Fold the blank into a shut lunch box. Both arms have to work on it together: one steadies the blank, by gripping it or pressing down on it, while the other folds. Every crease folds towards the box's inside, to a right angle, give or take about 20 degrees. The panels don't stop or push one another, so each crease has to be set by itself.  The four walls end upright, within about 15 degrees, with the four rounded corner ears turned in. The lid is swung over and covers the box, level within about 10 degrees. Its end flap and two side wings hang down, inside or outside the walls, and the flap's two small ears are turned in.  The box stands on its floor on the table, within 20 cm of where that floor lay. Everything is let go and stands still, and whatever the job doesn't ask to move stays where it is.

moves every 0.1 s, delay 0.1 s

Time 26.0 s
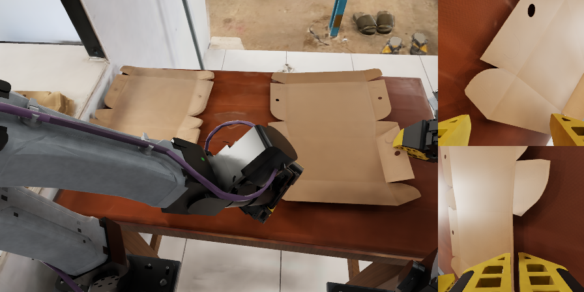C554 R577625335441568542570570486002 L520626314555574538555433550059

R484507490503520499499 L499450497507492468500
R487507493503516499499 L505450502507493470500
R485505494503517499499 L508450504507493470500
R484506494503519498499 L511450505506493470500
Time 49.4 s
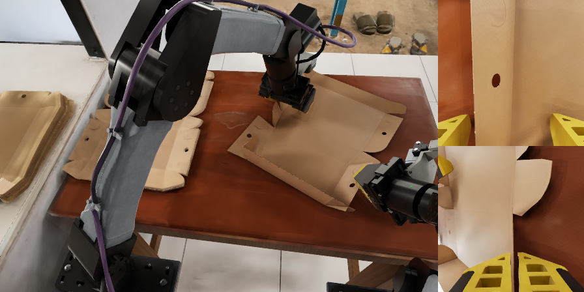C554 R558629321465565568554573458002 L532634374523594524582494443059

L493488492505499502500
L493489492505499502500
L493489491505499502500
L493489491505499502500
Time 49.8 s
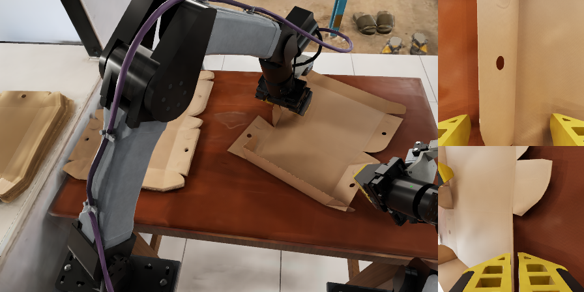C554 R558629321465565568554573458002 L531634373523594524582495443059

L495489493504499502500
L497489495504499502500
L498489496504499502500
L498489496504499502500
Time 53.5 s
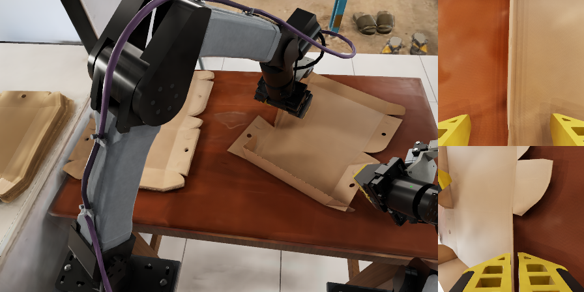C554 R558629321465565568554573458002 L530632371521594528582498442059

L502488505
L503478509
L504469521
L501469529
L496481529495499497500
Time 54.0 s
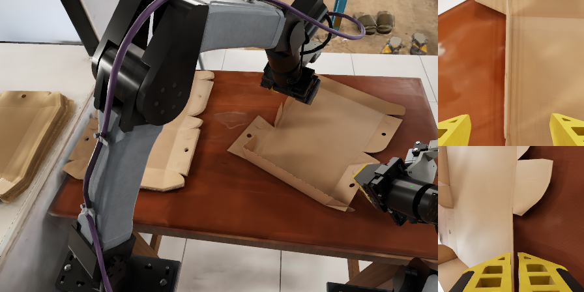C554 R558629321465565568554573458002 L536621379526591533581497442059

L490495523492498492500
L489504515489498488500
L496504516489499484500
L505499519491499480500
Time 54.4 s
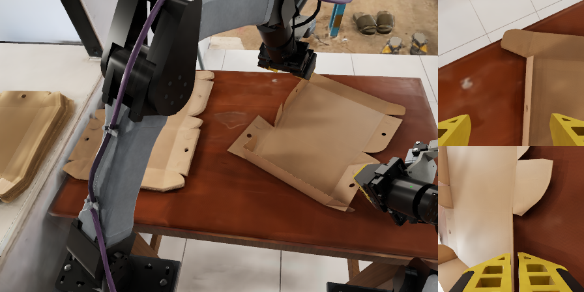C554 R558629321465565568554573458002 L534620388535589528582485445059

L510495521493499477500
L514493524494498474500
L516492525495498473500
L518493525495497473500
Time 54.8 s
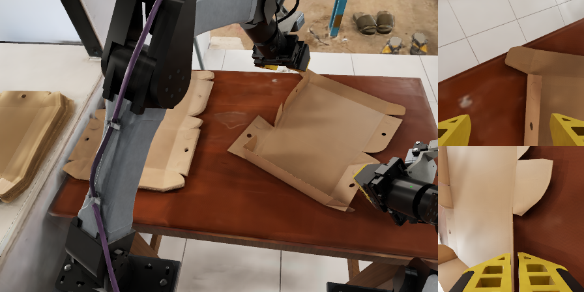C554 R558629321465565568554573458002 L536621395554581522577462449059

L519494525496497473500
L520494525496497472500
L520494526496497472500
L515492520498498479500
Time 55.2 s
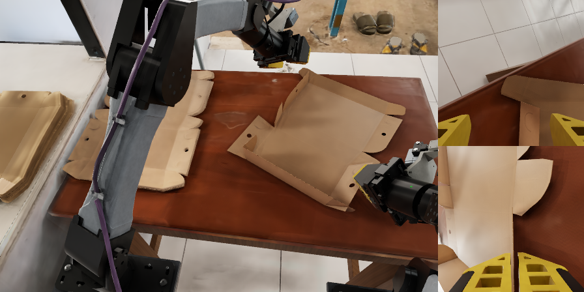C554 R558629321465565568554573458002 L540623400569570520570445454059

L510489513499499485500
L510492505500500491500
L510496501500501494500
L509503499499501496500
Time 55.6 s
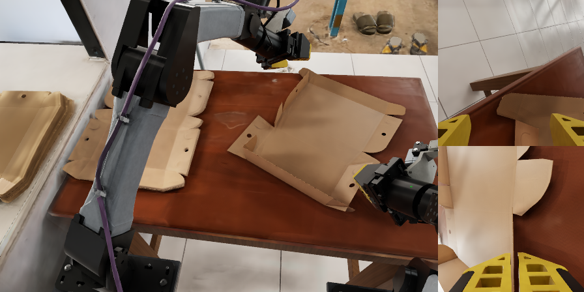C554 R558629321465565568554573458002 L542624402575564520565438456059

L508505498499501497500
L507505497499501498500
L508503496499502498500
L510503495499502498500
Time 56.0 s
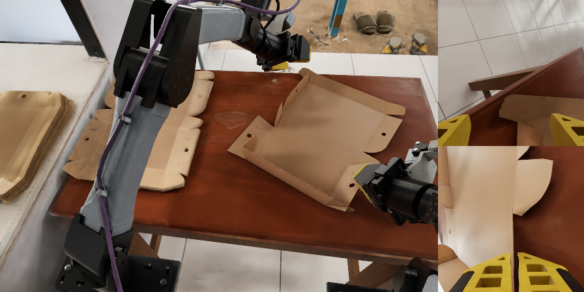C554 R558629321465564568554573458002 L542626402575564519565437457059

L511504493499503498500
L512504492499503498500
L512503492499503498500
L510501494500502498500
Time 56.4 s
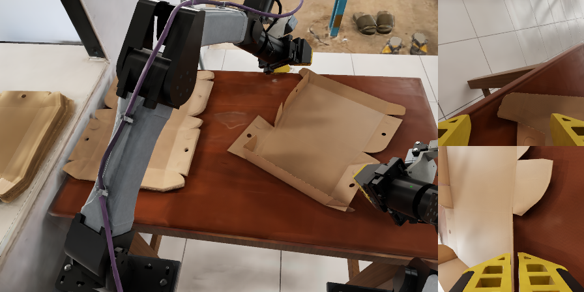C554 R558629321465564568554573458002 L543627401575564517564437457059

L508500496
L507500497
L506500498
L506500498
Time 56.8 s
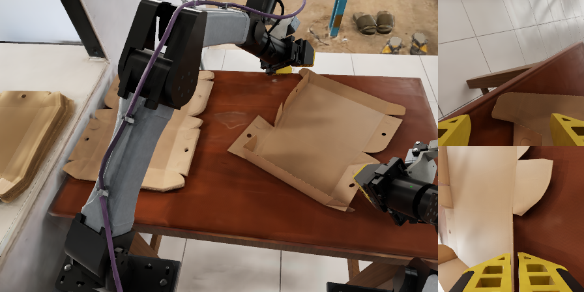C554 R558629321465564568554573458002 L544628400575564517564437456059

L506500498
L505501497
L503501498
L501501499
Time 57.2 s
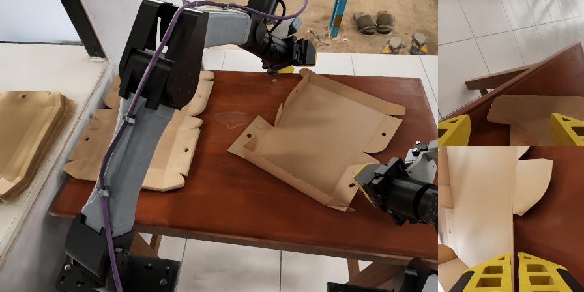C554 R558629321465564568554573458002 L546627400576563517563436455059

L499502499
L499503499
L499502499
L498502499
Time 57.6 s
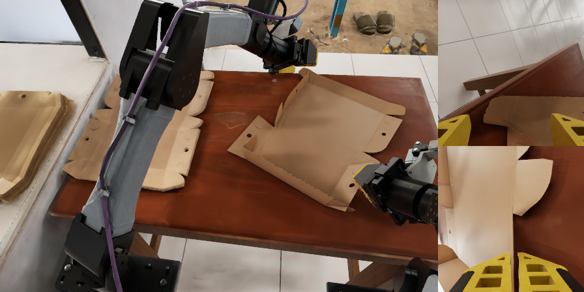C554 R558629321465564568554573458002 L546627400576563517562436456059

L498503499
L499502499
L498502499
L498502499
L498502499
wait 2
